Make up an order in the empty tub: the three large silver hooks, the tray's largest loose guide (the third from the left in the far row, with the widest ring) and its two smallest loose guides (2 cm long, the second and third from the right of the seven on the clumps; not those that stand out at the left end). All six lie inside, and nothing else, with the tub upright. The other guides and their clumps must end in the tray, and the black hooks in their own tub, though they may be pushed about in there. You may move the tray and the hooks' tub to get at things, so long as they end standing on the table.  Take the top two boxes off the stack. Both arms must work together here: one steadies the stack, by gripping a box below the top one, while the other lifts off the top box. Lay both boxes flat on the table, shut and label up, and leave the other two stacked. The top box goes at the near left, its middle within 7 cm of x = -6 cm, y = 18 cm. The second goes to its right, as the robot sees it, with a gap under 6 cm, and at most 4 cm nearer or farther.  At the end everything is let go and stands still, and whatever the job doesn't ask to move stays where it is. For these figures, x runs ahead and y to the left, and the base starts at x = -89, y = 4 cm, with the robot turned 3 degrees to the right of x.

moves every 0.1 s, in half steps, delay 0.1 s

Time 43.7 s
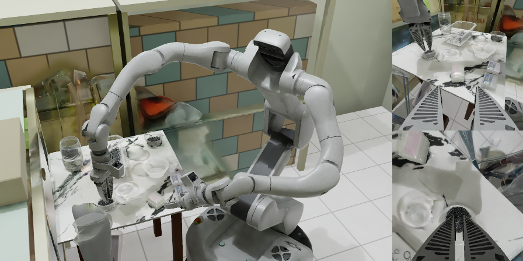C534 R406811573502600499456500410017e450684634 L475795558445564553570500572079e606722512 E500533

R506512498
R505500493
R502498493
R503500495
R503500495
R503500495
R502500496
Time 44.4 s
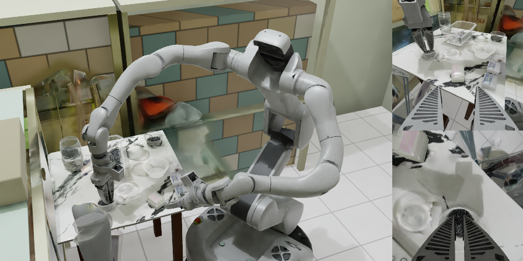C534 R407811572502600499456500410017e450686633 L475795558445564553570500572079e606722512 E500533

hold
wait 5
R502504499e500502500
R503512500e500506497
R501516502e500508497
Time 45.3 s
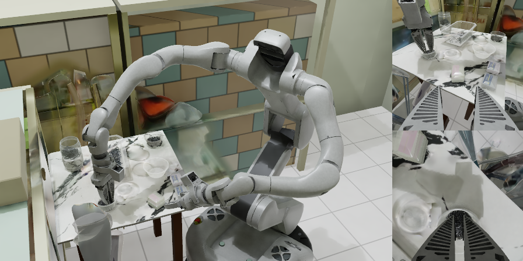C534 R407812571503600498456500410017e450687633 L475795558445564553570500572079e606722512 E500533

R500510503e500506500
R499504506
R498502504
R497502505
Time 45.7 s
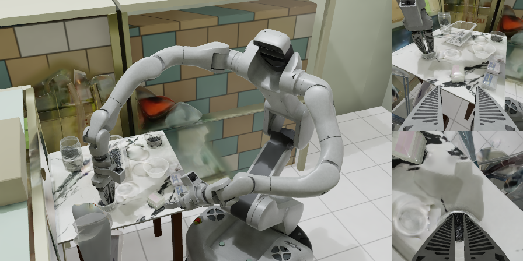C534 R408813571503600498456500410017e450687633 L475795558445564553570500572079e606722512 E500533

R497502505
R497502505
R497502505
R498502504
R498500504
R498502504e500500503
R498502504e500500503
R498502504e500500503
R498502504e500500503
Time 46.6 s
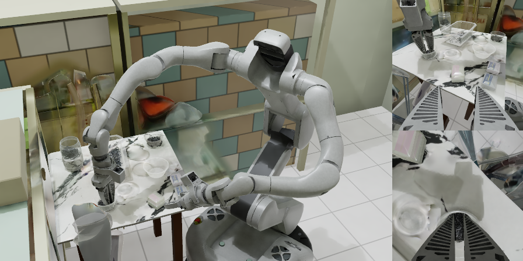C534 R407813571502600498456500410016e450687633 L475795558445564553570500572079e606722513 E500533

R500502503
R500502503
R500502503
R500502503
R500502503
R500502503
R500502503
R500502503
R500502503e498500501
R501504504e498500501
R501504504e498500501
R500504503e500500500
R500502503
R501502504
R501504504
R501504504
R501504504
R501502504
R501502504
R501504504
R501504504500500500495
R501504504500500500495
R501504504500500500495
R501502504502500499495
R499502506502500499495
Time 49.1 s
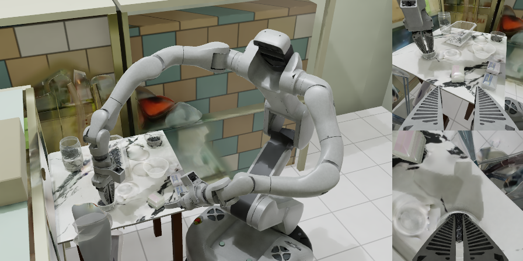C534 R407813571502600498456499410009e450687633 L475795558445564553570500572079e606722513 E500533

R501504504500500500495
R503504500500500500495
R501502502500500500495
R501502504502500499495
